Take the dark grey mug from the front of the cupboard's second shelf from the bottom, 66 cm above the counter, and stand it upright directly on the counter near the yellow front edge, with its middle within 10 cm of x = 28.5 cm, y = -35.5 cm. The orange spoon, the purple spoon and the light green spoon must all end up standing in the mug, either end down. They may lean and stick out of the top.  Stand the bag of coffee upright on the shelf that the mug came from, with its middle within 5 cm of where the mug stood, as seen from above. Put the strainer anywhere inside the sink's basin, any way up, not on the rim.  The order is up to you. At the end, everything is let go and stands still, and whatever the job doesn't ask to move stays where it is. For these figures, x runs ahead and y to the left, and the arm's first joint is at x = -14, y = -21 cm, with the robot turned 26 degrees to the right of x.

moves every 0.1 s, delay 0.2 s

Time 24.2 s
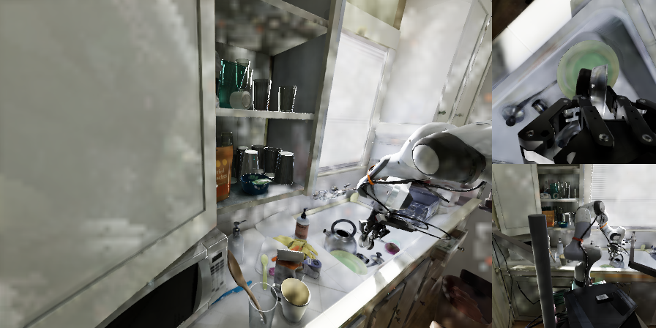C516 R661646430484599502402484514028e626514341

R560501539496472487490
R535496528498483491490
R513491518499491495490
R502485513500495497490
R499482510500497498490
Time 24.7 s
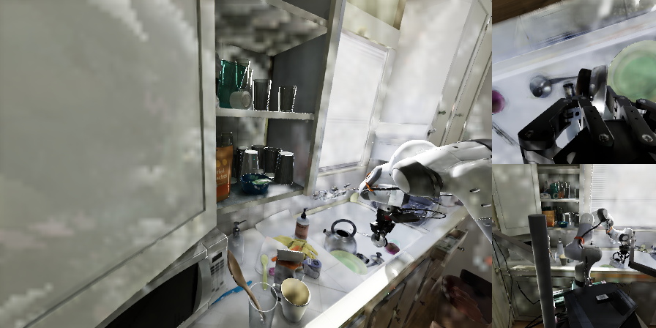C516 R685652441501600493402500480028e631528354

R501480508501498498490
R501483505
R501487501
R501491498
R500495497
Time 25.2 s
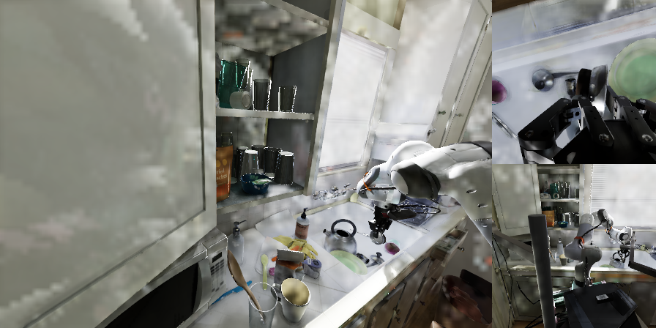C516 R685649444503600494403502476028e631529355

R500499496
R499501496
R499502496
R499502497
R499501498
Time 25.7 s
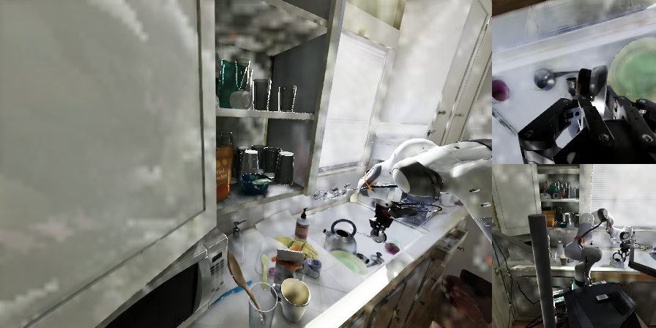C516 R685647444503600494403502477028e631528354

hold
hold
hold
hold
hold
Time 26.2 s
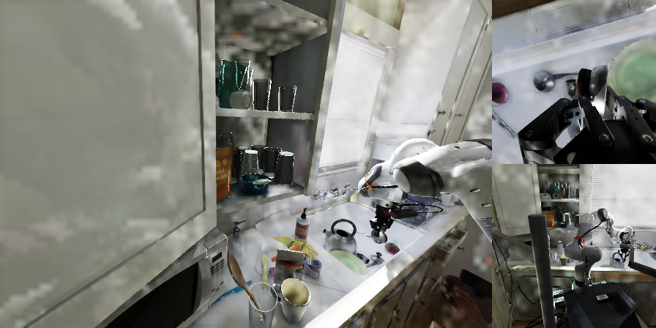C516 R685647443503600493403501477028e631528354

hold
hold
hold
hold
hold
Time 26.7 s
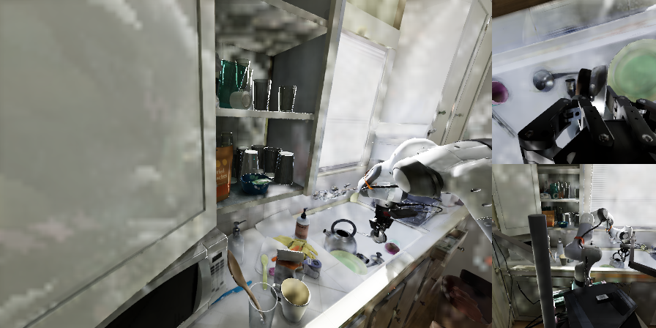C516 R685647443503600494403502477028e631528354

hold
R503528502493494504490
R505555504485488508490
R506576504484487509490
R510589507487489508490
R509593506492492505490
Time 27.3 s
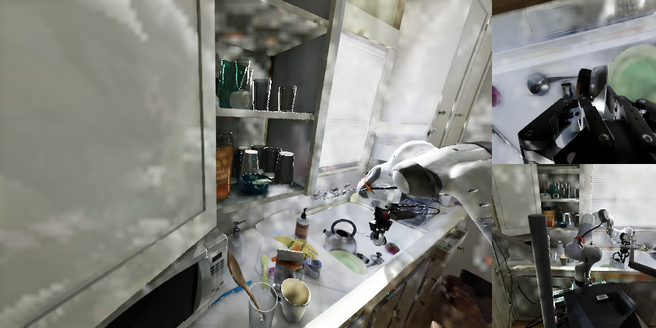C516 R684653442500599488404497473028e633532356

R504590504495494504490
R500580505498496503490
R499571506500497503490
R499558507501498503490
R499548508501499504490
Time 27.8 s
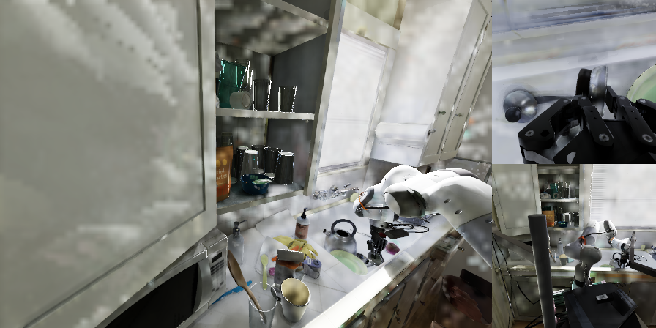C516 R686682439499597477406491467028e640551366

R499533509502500504490
R499522510502500504490
R499514508501500504523
R499511507501501504523
R498511507501501504523
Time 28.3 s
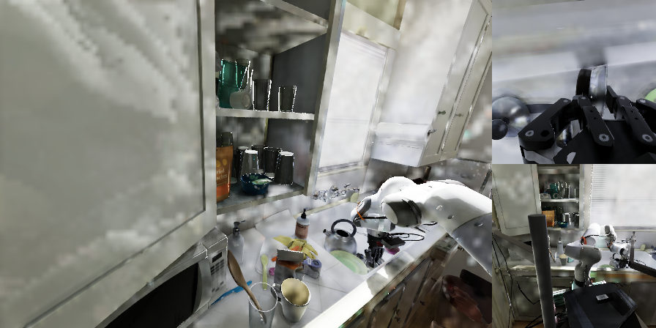C516 R686694439500597477407492465028e641560368

R498511505501501504515
R498511504501501504505
R498508503500500504500
R498504502
R498500501
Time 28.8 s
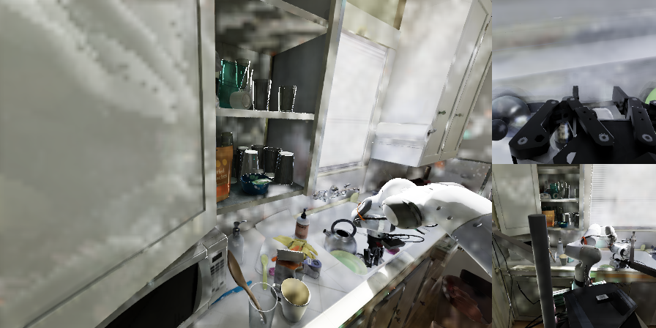C516 R687696441498598478406490466051e643562368

R498498501
R498498500
R499498499
R500499498
R501470501
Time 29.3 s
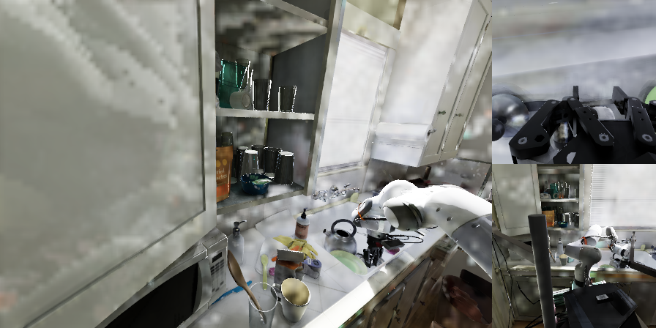C516 R686697441495598478407488465051e644564368

R501441504
R501414506
R502395505
R490392497501498500500
R477397488502497501500
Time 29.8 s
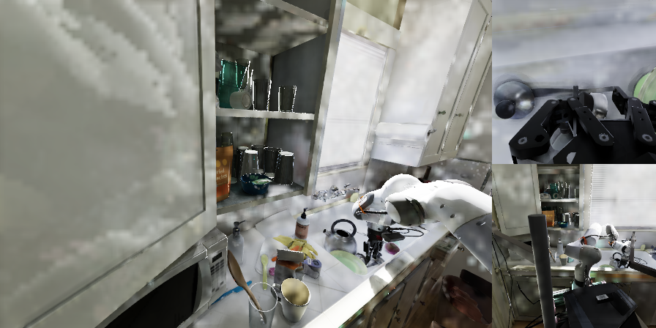C516 R686684446494598480407487465051e644557367

R451416476505493504500
R430433466508489507500
R413452457511486510500
R403465453514485512500
R398471451515485513504
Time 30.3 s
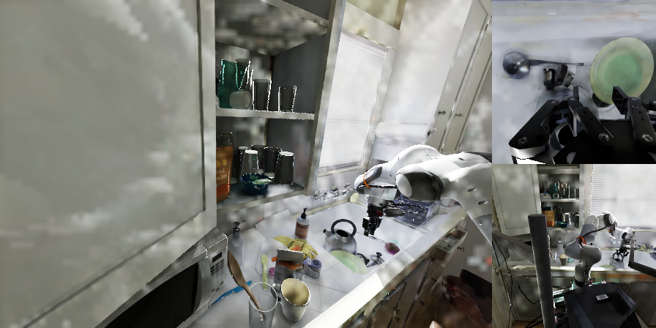C516 R674650449489598487411484457051e639533358

R399472450516486514500
R402471447517486514506
R406470445518486514500
R413470440517486513500
R418471436517486513500
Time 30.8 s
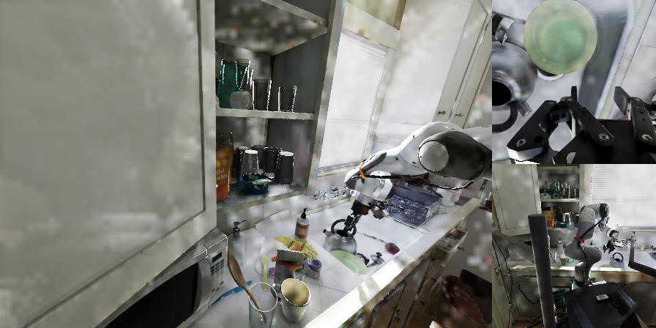C516 R635640439471596501425478437056e633513341

R425472431517486512500
R431474428517486511500
R437475424517487510500
R441476422516487510500
R444476420516487509500
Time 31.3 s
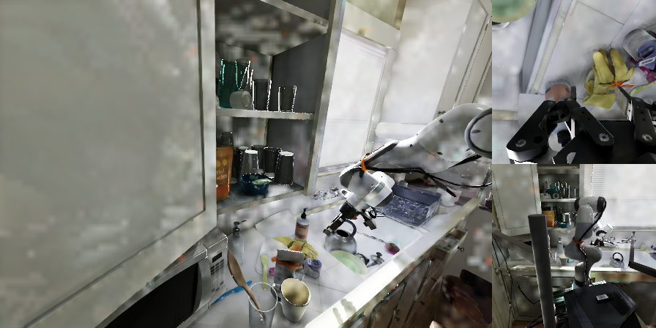C516 R601630423450586513443479420057e632501322

R447477420516488509500
R448477420516488509500
R449478420516488509500
R450479421516488509500
R450479422516488509500
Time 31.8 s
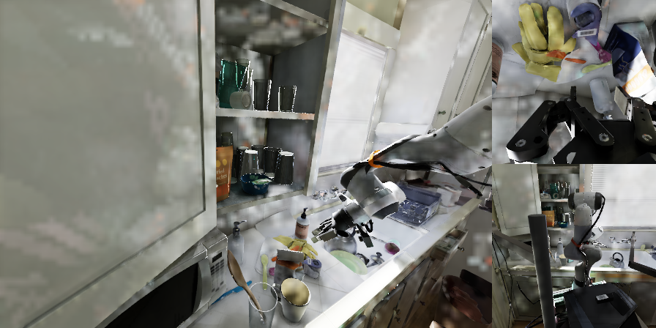C516 R573620399433572519461488409057e632494304

R471487442511491505500
R491494461507495502500
R507499479503498499500
R513503487
R513505489
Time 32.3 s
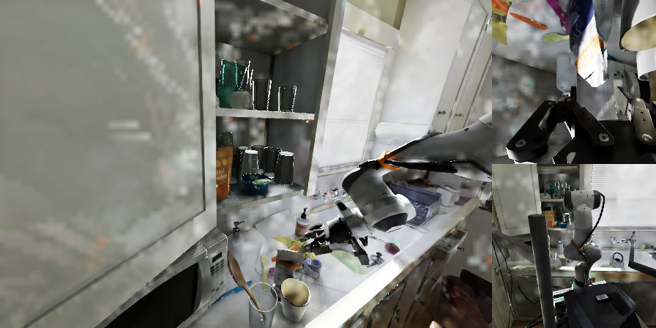C516 R555613380423561520474499403057e634492292

R512506489
R511504490
R509501494
R505499497
R502499500
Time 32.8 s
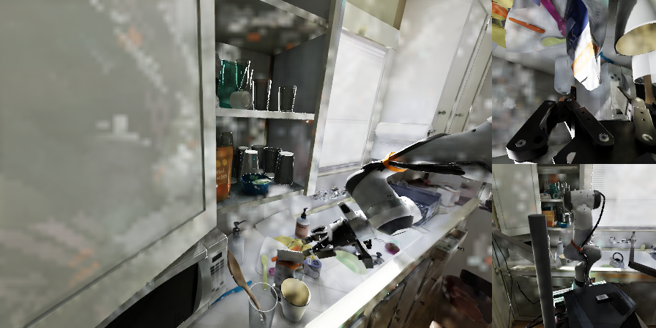C516 R557614378424562519475499403057e635492290

hold
hold
R499502501
R499502501
R499502501
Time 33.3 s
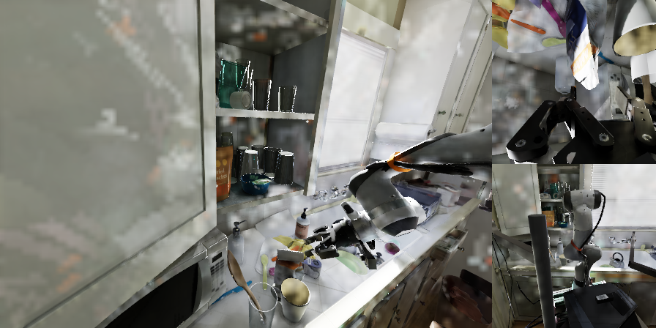C516 R558614377424561520474500403057e636492288

R499502502
R499501502
R499501502
R499501502
R492514504
R486526506
R480533508
R477536509
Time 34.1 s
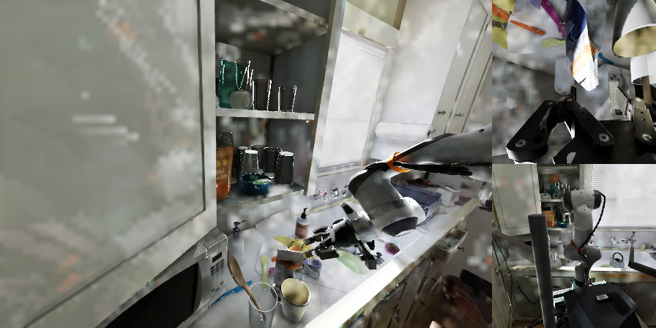C516 R558615377424562520474500403057e635492289

R474535511
R473532511
R478523509
R485514507
R491506506501501500460
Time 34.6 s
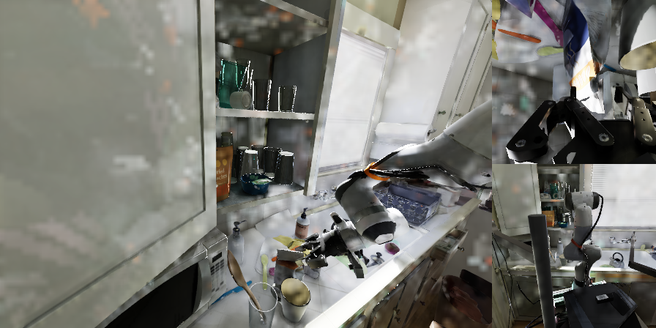C516 R551626378424562519475499403057e628494301

R494501504502501500460
R495499503502501501460
R496499502501501501460
R497499501501501500467
R498500501500501500477
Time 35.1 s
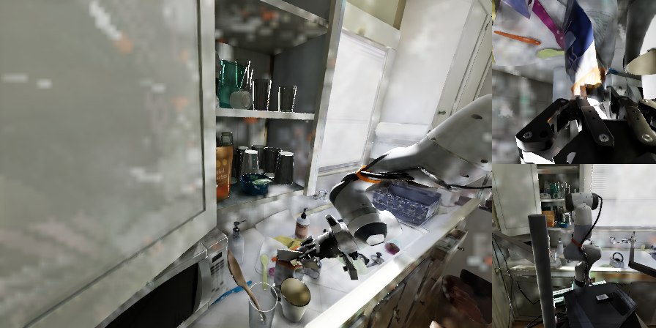C516 R549628380424562520474499403028e625496306

R499500501500500500478
R500500501500500501479
R501500501500500501480
hold
hold
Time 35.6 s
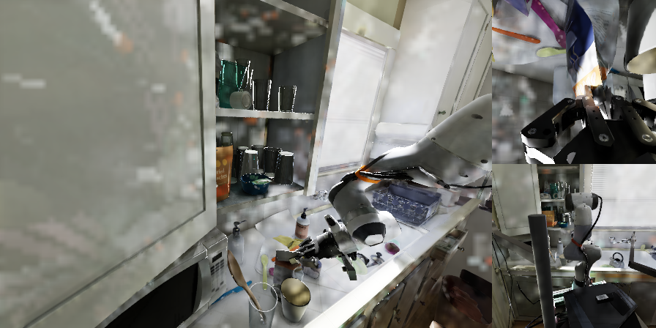C516 R548628380424562520474500404020e625496306

hold
hold
R506483503500500500490
R512465506500501499490
R519443509499502496490
R524423510498504494490
